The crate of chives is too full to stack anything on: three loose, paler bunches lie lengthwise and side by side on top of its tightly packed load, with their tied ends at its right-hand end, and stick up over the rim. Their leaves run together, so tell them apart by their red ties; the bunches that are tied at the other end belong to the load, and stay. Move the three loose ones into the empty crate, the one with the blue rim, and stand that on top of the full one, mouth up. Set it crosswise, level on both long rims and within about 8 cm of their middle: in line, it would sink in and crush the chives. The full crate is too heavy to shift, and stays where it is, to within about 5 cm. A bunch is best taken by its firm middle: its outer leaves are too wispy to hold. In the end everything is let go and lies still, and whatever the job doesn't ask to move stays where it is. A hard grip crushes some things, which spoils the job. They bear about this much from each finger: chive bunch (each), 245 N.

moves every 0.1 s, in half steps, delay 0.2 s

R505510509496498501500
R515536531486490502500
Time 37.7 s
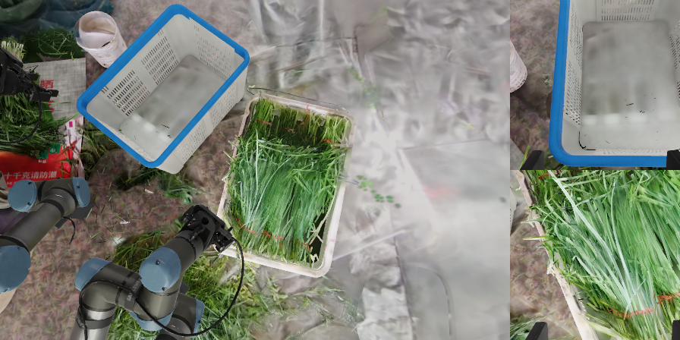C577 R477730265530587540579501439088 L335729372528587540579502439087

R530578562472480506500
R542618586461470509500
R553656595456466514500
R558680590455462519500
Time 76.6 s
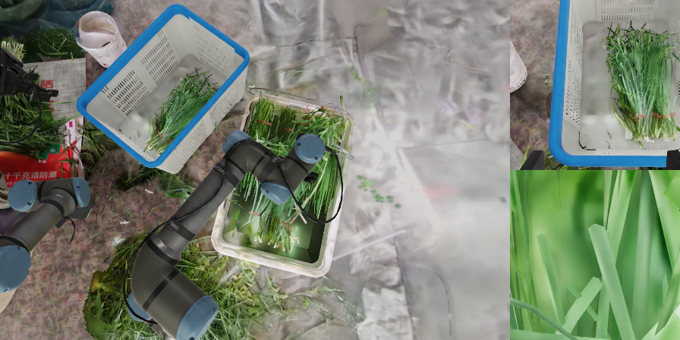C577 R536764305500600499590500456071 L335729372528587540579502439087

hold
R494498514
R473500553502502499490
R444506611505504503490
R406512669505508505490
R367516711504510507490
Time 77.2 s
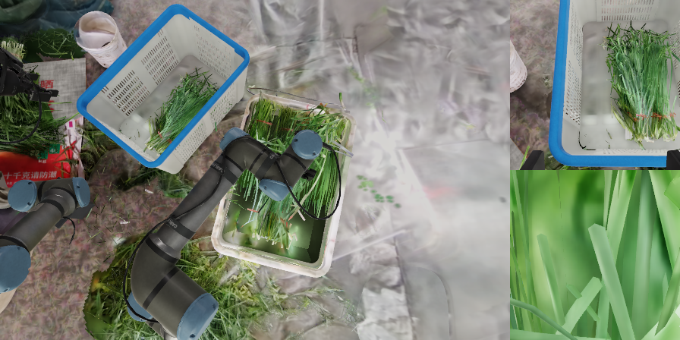C577 R533764310500600500590500455071 L335729372528587540579502439087

R324520733502512508490
R282526741503512510490
R346520657502506508490
R327522647500506508490
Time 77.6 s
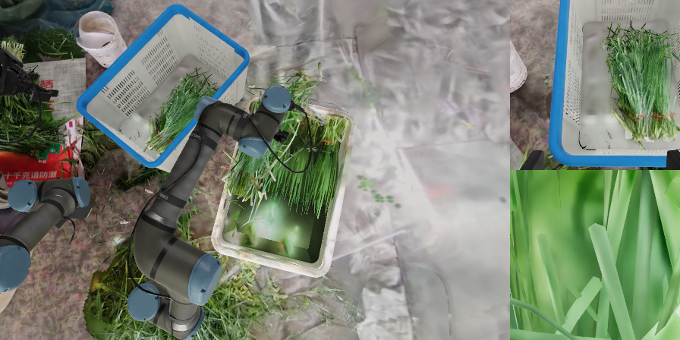C577 R508766347496600503586505450071 L335729372528587540579502439087

R295524650498508509490
R309520636500508508490
R305526612498508509490
R291528599498508507490
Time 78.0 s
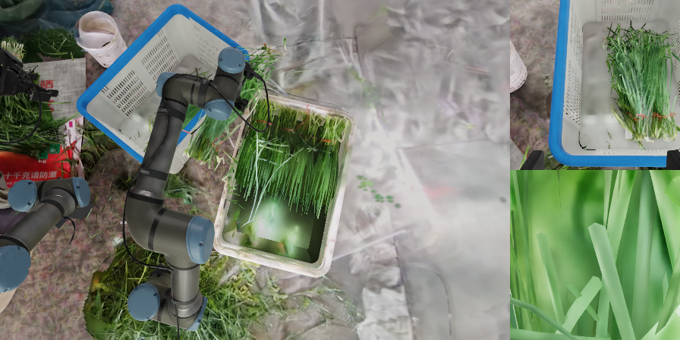C577 R473770377491600504584509446071 L335729372528587540579502439087

R307522591498506507490
R327524564495506505490
R340522552496506507490
R304526556496506507490
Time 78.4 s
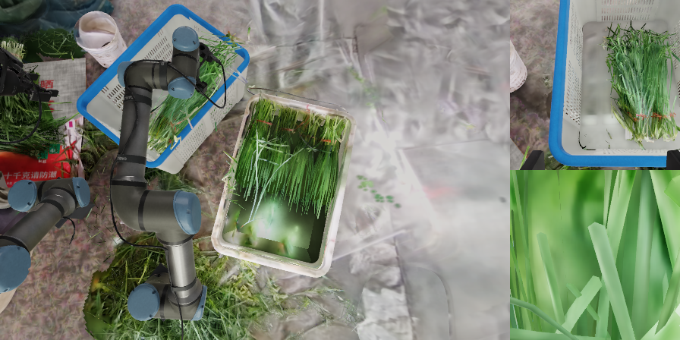C577 R440774393487599503581512442071 L335729372528587540579502439087

R377518530497504505490
R445508513
R487504506
hold
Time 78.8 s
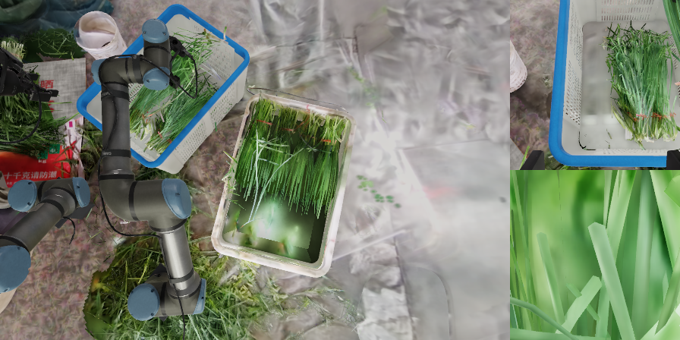C577 R413777400484599501578514439071 L335729372528587540579502439087

hold
hold
hold
hold
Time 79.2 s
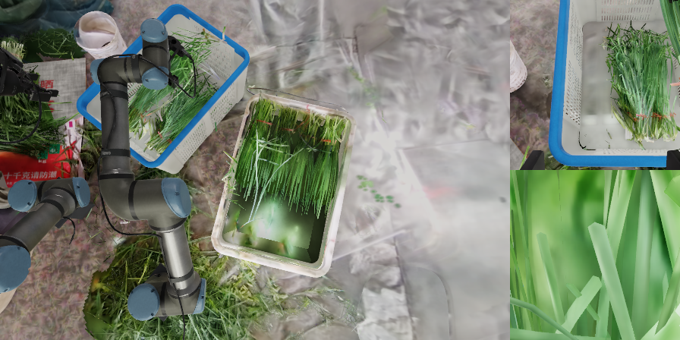C577 R413777401484599501578514439071 L335729372528587540579502439087

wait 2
R498536509499500498490
R496632530496500495490
R492760546493500489490
R494712533493500491490
R495752518491500490490
R496774501493500489490
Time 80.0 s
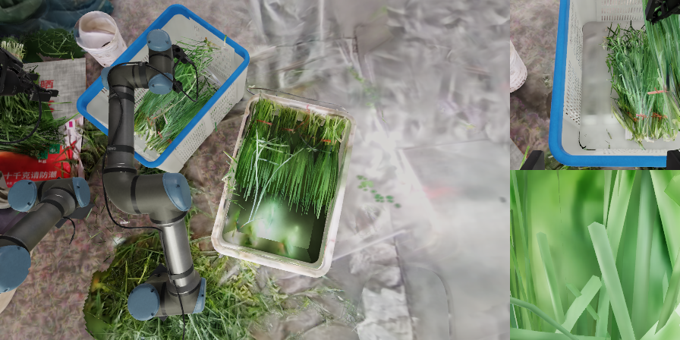C577 R412804406487599499578509439071 L335729372528587540579502439087

R497746497492500492490
R499698480494498493490
R502628483496498495490
R503614481496500495490
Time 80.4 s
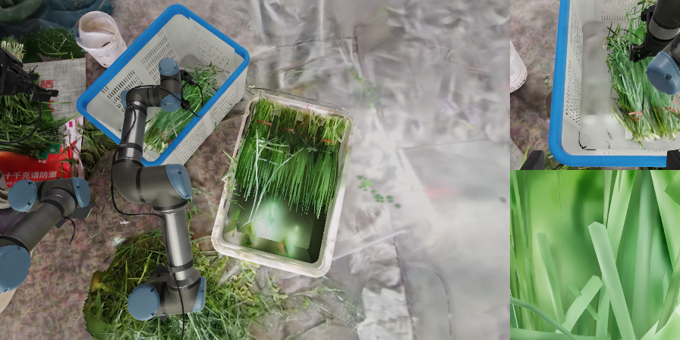C577 R411847407492600494579503438071 L335729372528587540579502439087

R501530496
hold
hold
hold
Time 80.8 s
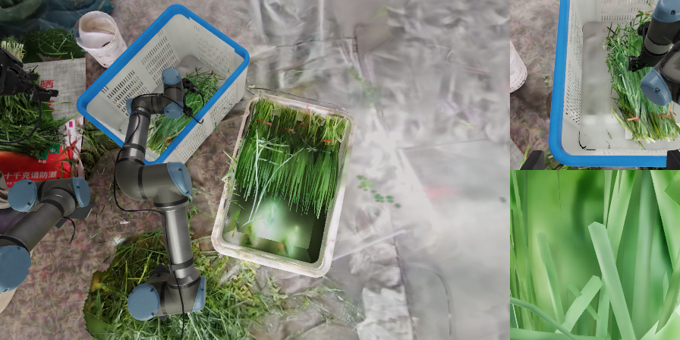C577 R411862405494600493579500438071 L335729372528587540579502439087

R500500500500500500517
R500500500500500500517
R500500500500500500517
R500500500500500500511
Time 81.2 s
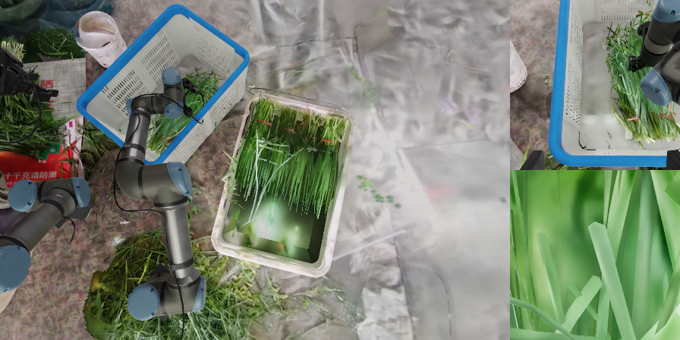C577 R411862405494600493579500438074 L335729372528587540579502439087

R502470499
R502440499
R512400505
R520384511
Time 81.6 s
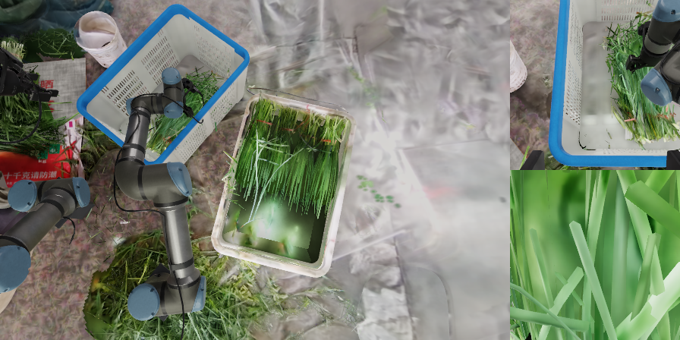C577 R411860404494600493579500438088 L335729372528587540579502439087

R539380522511500493500
R551386527518500489500
R568394535523500485500
R575400537523500485500
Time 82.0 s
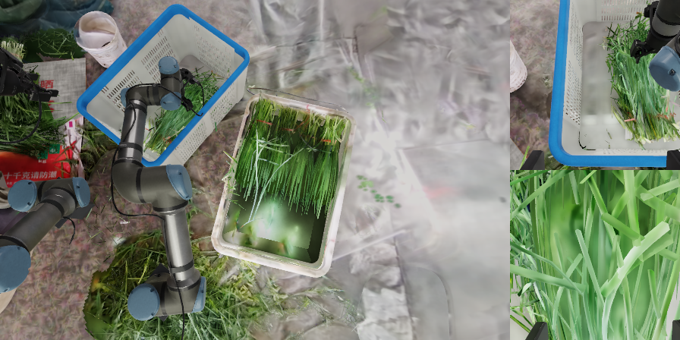C577 R415841407496600495579500438088 L335729372528587540579502439087

R577406539523500485500
R578404541523500485500
R577406539521500486500
R580404540523502485500
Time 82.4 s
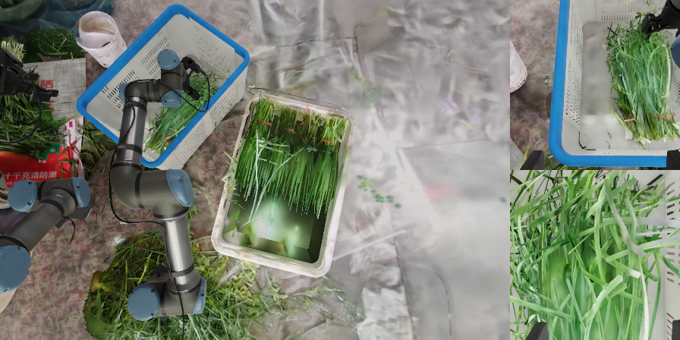C577 R428824413506599510579501439088 L335729372528587540579502439087

R580404540523502485500
R582404540523502485500
R585406524523500485500
R591410506523500485500
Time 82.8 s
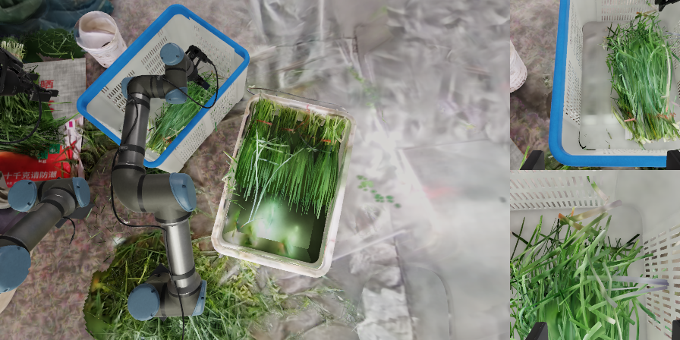C577 R442808420515596523579503438088 L335729372528587540579502439087

R570436491516500489500
R547462489511500493500
R528480488507500496500
R530480488507500496500
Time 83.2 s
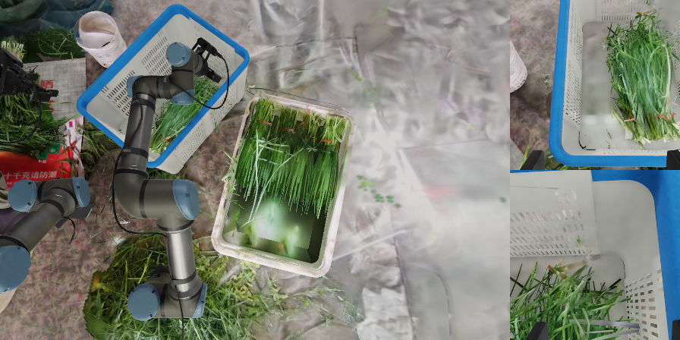C577 R456794422522591534579504438088 L335729372528587540579502439087

R528478488505500496500
R528478488505500496500
R528478488505500496500
R524482489505500496500
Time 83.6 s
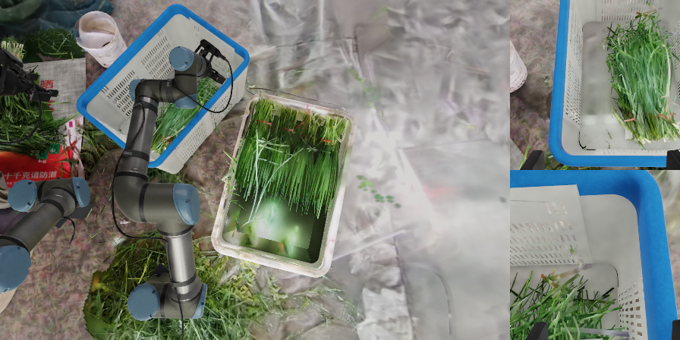C577 R461792420524590537579504439088 L335729372528587540579502439087

R522484490505500496500
R518486491
R520484490505500496500
R517486493
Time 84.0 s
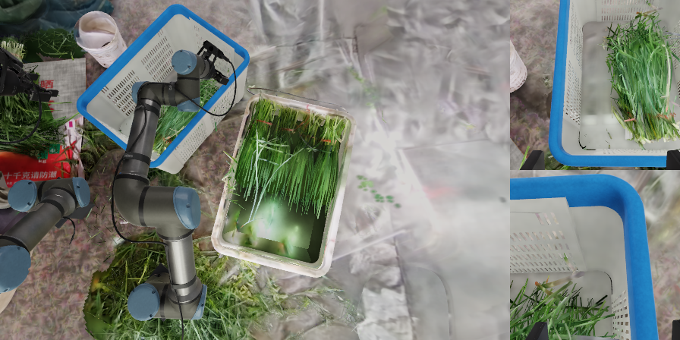C577 R465789418526588540579504439088 L335729372528587540579502439087

R517486493
R515488494504500499500
R513486494
R511488495503500497500
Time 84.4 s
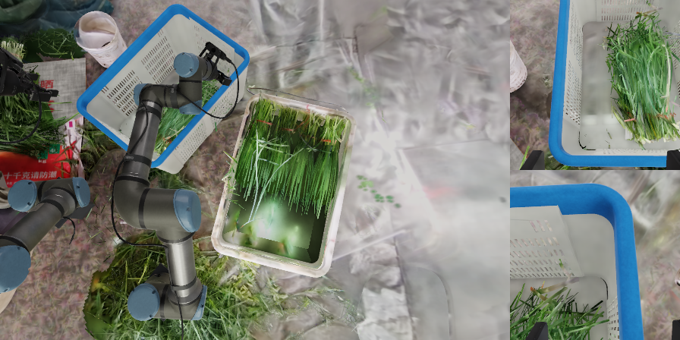C577 R468788417527587542579504439088 L335729372528587540579502439087

R511490495
R511490495
R509490495502500499500
R507490496
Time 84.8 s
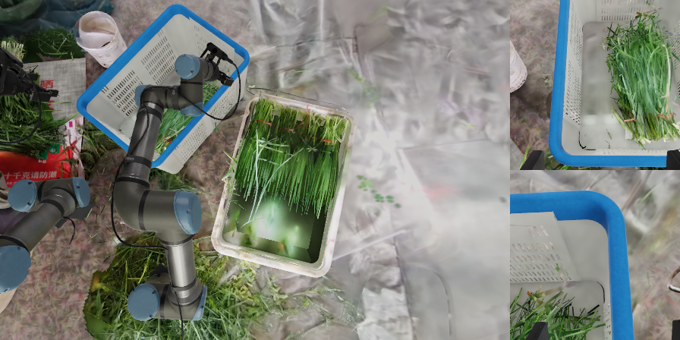C577 R470786416528586543579504439088 L335729372528587540579502439087

R505490496
R505492496502500499500
R507494496
R507494496
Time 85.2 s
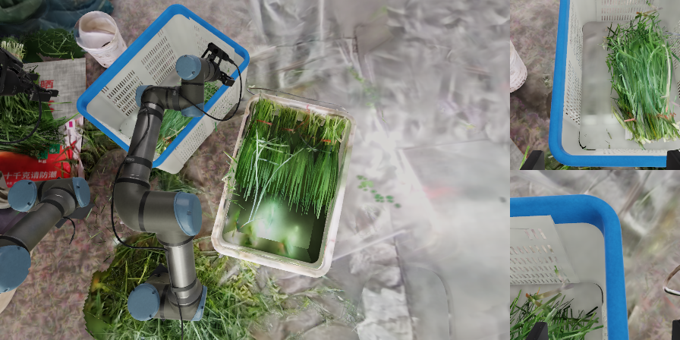C577 R471785416529585543579505439088 L335729372528587540579502439087

R508494498502500499500
R506494498
R506492498
R505492496502500499500
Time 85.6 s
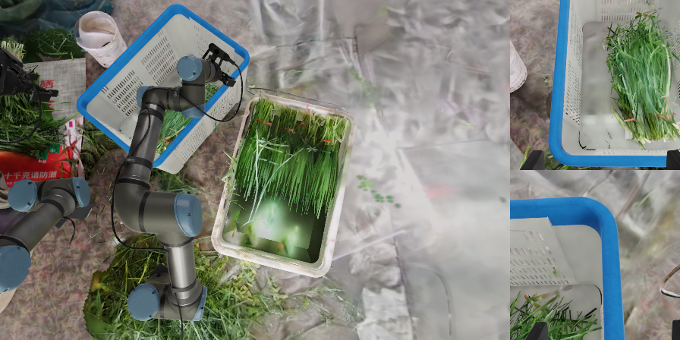C577 R472785415529585544579505439088 L335729372528587540579502439087

R505492496
R505492496
R505494496
R505492496501500498500
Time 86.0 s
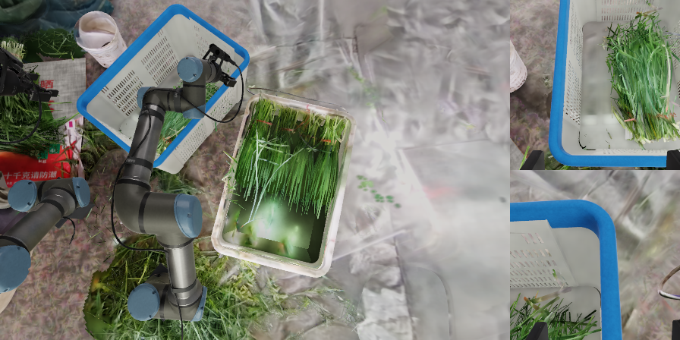C577 R473784415529584545579505439088 L335729372528587540579502439087

R503494497
R502494499
R500496500
R498496501
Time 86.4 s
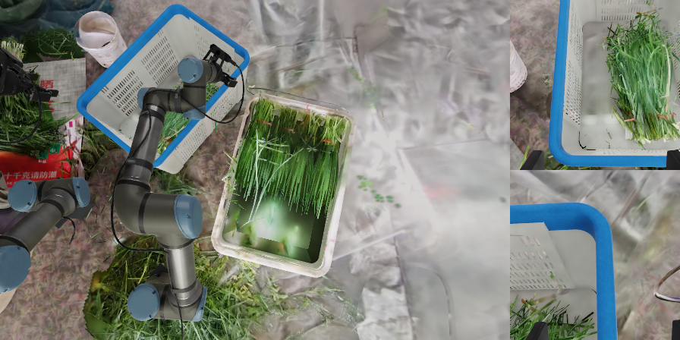C577 R474784414530584545579505439088 L335729372528587540579502439087

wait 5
L498508509
L495530528501500498500
L489562559501500496500
L483594581502500493500
L476620594502500491500
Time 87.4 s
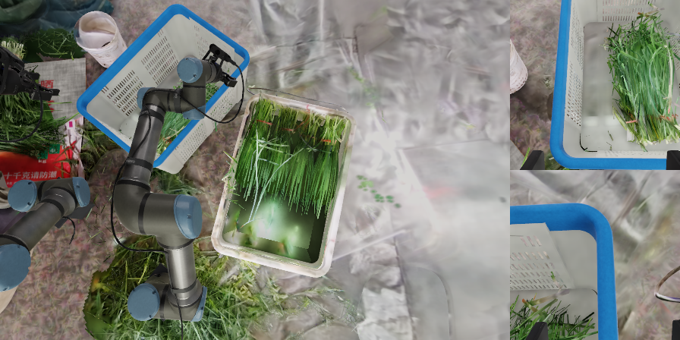C577 R473784414530584545579505439088 L334732375529587540579502439087

L472642593503502489500
L469654583505502488500
L469658567506500490500
L472648547506500490500
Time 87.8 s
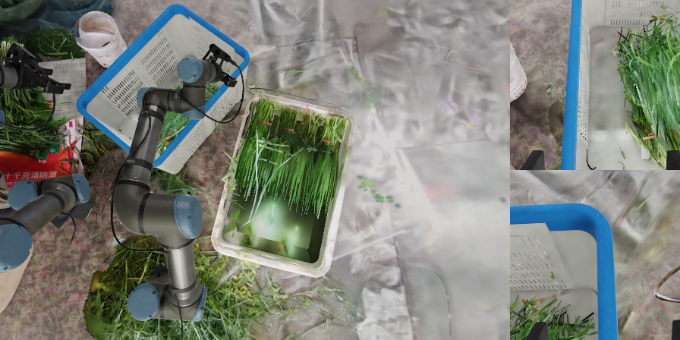C577 R473784414530584545579505439088 L330754391534584541579498439087

L475636530506500490500
L481612514506500490500
L487586504505500495500
L492552500
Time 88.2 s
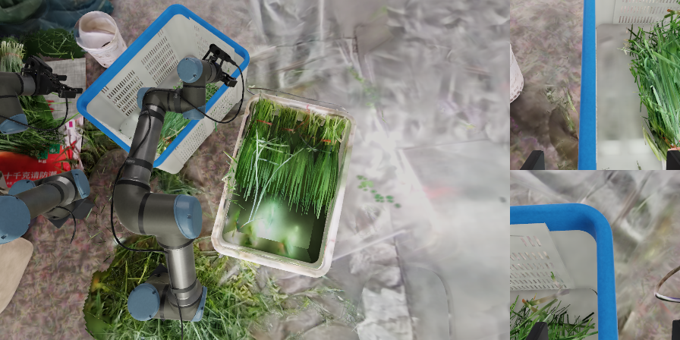C577 R473784414530584545579505439088 L325780399539580545579495439087

L496524501
L500506500
hold
hold
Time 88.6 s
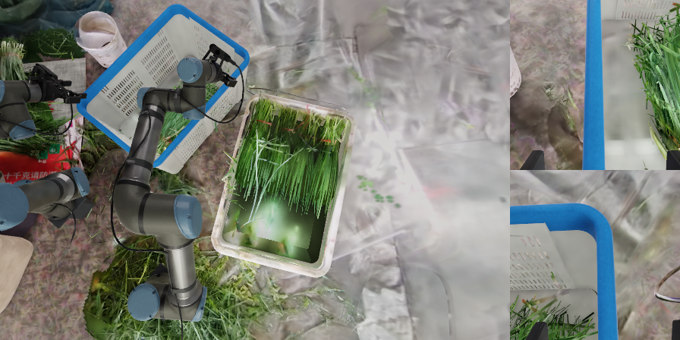C577 R473784414530584545579505439088 L324789399541579546579495439087

hold
R503512503500500500465 L501508502499500498464
R505522505500500500465 L502516506499500498464
R507534509500500500466 L502522508499500498465
R508538508500500500483 L504522507500500500482
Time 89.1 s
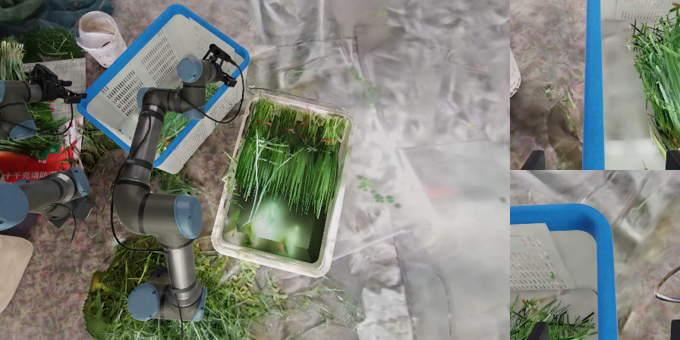C577 R473784415530584546579505439078 L324790399541579546579495439078

R507542509 L504522505
R508542506 L504522505
R506542507 L502522506
R507536504 L501520504
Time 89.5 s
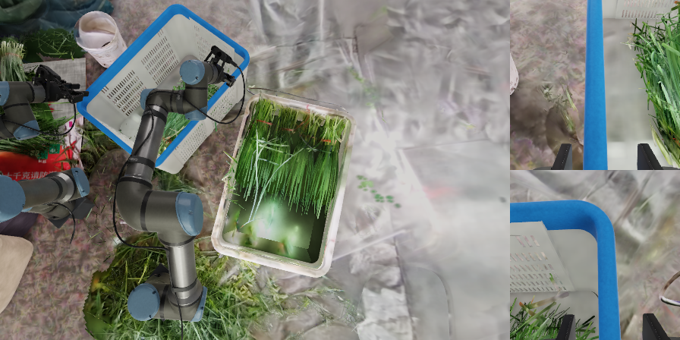C577 R474789416530583546579505439052 L324794401541579546579495438051

R506534507498500501492 L501518504500500500492
R506530507498500501492 L501518504500500500492
R506530507498500501493 L503516503500500500493
R505526505 L503516503
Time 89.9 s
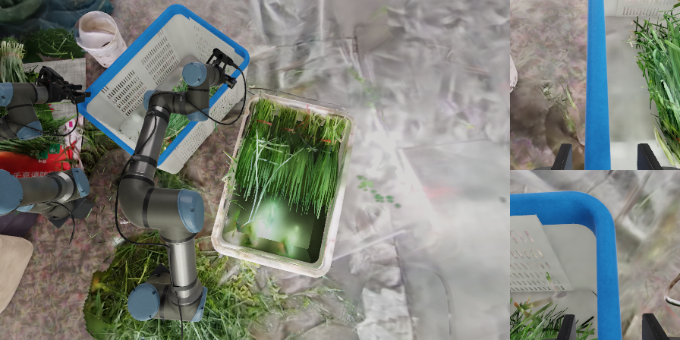C577 R475794417530584546579505439048 L325797402541579546579495438047

R505524505 L501512504
R505524503 L501512504
R505522503 L501510502
R505520503 L501512502
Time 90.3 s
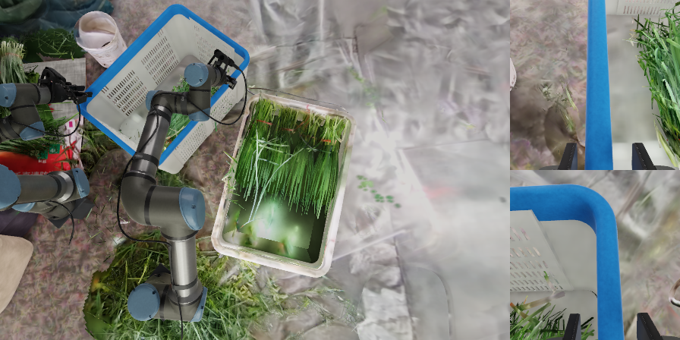C577 R476798418530584545579505439044 L325799402541579546579495438043

R505522503 L501510502
R505518503 L501510502
R503516503 L501508502
R502514501 L501508502
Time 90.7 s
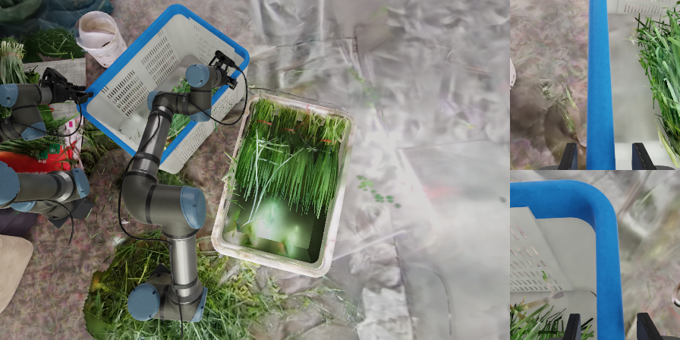C577 R476800419530584545579505439044 L325801403541579546579495438043

R502514501 L500506500
R502514501 L500506500
R504516501 L500504500
R504514501 L501504502
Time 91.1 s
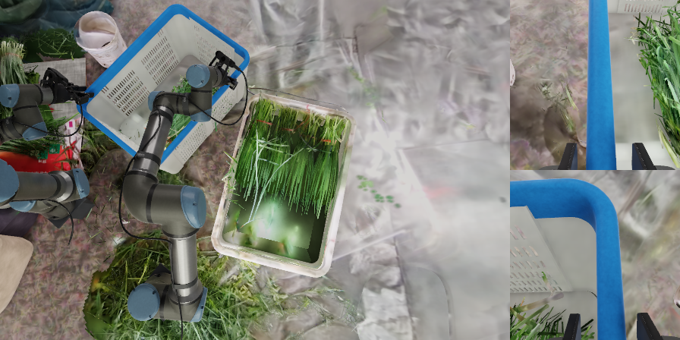C577 R476801419530584545579505439044 L325802403541579546579495438043

R504512501 L501504502
R502514501 L501506502
R502514501 L500506500
R502514501 L500506500
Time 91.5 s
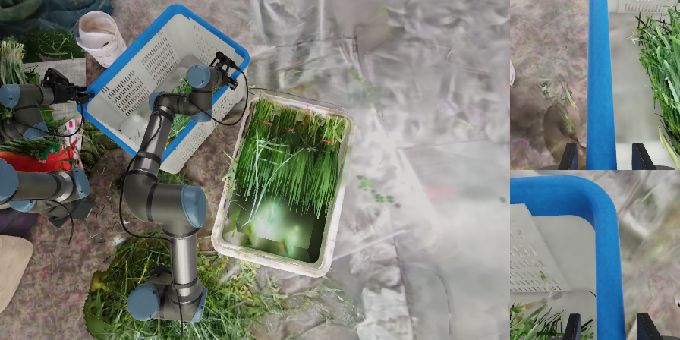C577 R477802420530584545579505439044 L326803403541579546579495438043

R502512501 L500504500
R502512501 L499504502
R504512501 L500504500
R504510499 L500504500
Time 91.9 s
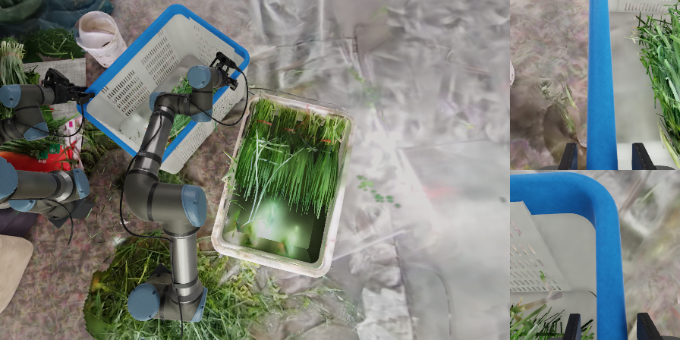C577 R477804420530584545579505439044 L326803403541579546579495438043

R502510499500500500484 L500502500500498500484
R502508499500500500484 L500502500500498500484
R502508499500500500479 L500502500500500500478
R502508499500500500493 L500502500500500500493
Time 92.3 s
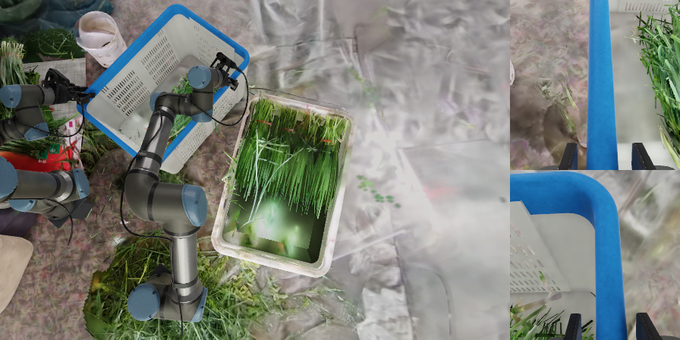C577 R477804420530584546579505439036 L326804404541579546579495439036

R502508499500500500490 L500502500500500500489
R501508498500500500495 L499500502500500500495
R501506498500500500491 L500502500500500500490
R500504500500500500495 L500502500500500500495
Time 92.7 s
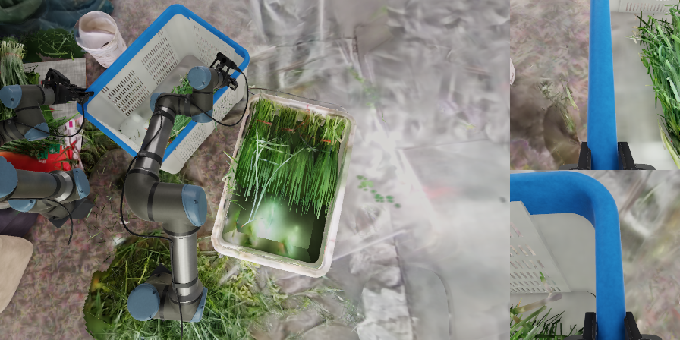C577 R477805420530584546579505439020 L326804404541579546579495439019

R501500502500500500483 L500500500500500500483
R499500502500500500487 L502502499500500500486
R498500501501500502487 L502502499500500500486
R498500501501500502487 L502502499500500500486
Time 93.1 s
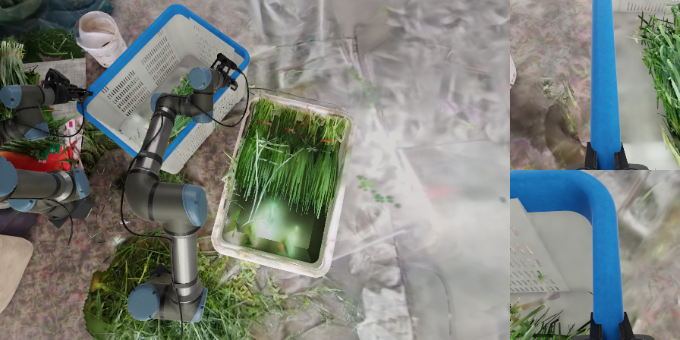C577 R477805420530584546579505439014 L325804404541579546579495439013

R500500500 L500500500
L500500500
R499498498 L501500504
L500490506
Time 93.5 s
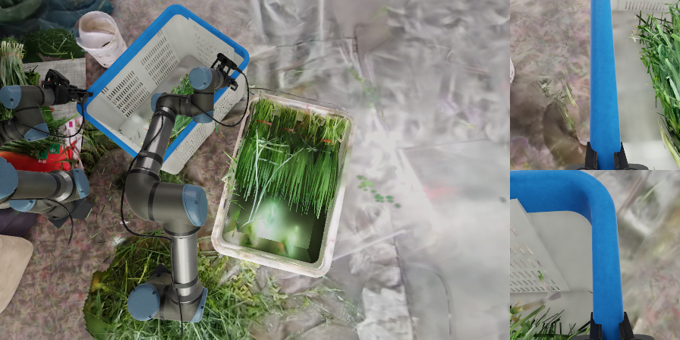C577 R477805420529584546579505439014 L325804403541579546579494439013

R499490498 L498490501
R499488498 L495480505
R499488498 L495484504
R500488500 L497484503
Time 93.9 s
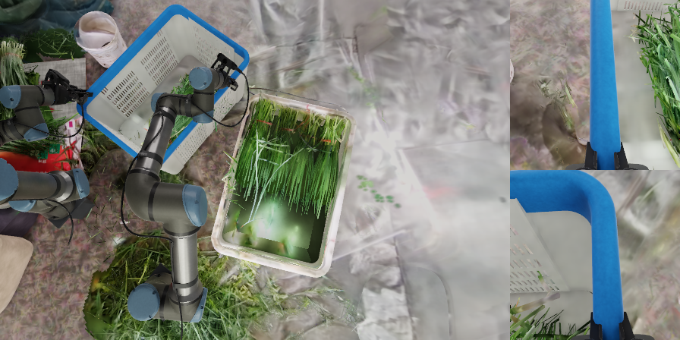C577 R477805420529584545579505439014 L325804402541579545579494439013

R500488500 L498492507
R502488499 L497492505
R501488502 L497494505
R501490502 L497494505
R501492502 L499496504
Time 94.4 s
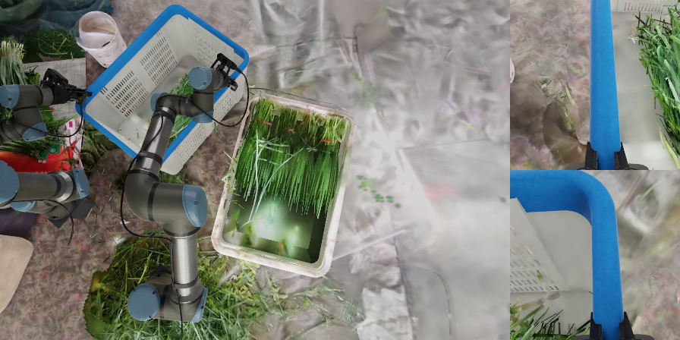C577 R477805419529584545579505439014 L325802402541579545579494439013

R502494501 L499496504
R502494501 L499496504
R501494502 L499496502
R501494502 L499496502
R501494502 L499496502
R501494502 L499496502
R501494502 L499496502
R501494502
R502494501
R501494502
R501494502
R501494502
R502486501 L499490502
R501478502 L499482502
R501460498 L499464502
R501448496 L496452501
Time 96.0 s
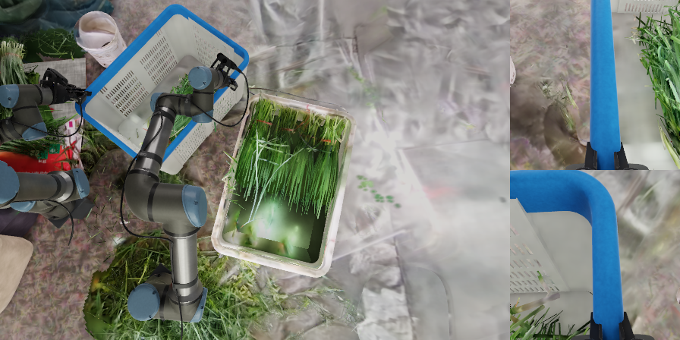C577 R477804419529584545579505439014 L325801403541579546579494439013

R499420490 L496424499500502500490
R498402486502502499490 L495406497
R497386474502504499490 L493388489500504500490
R497380466 L493386481
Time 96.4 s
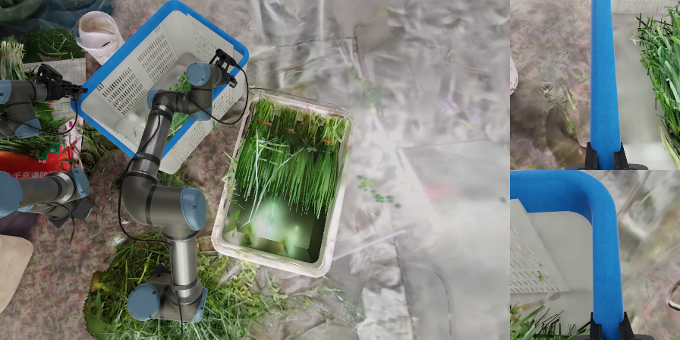C577 R477795418529584545579505439014 L325792402541579545579494438013

R495380460500504500490 L491384475
R497382457 L491384475502502501490
R495384458500504500490 L491384475502504501490
R495380458 L491384475
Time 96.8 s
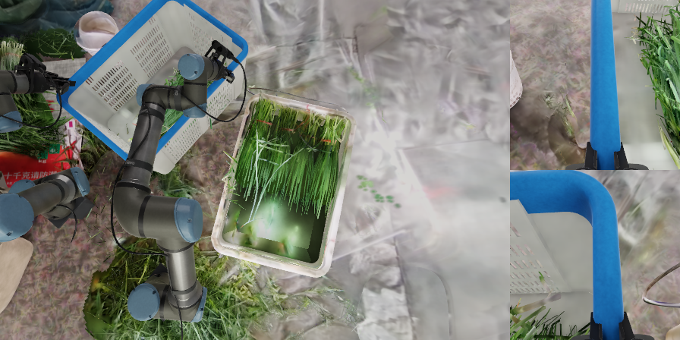C577 R476774412530584545578505437014 L324772399542579544578494437013

R495380458502504499490 L491384475
R495380458 L493384475500502500490
R495382458502504499490 L493384475500504500490
R495382458 L493384475
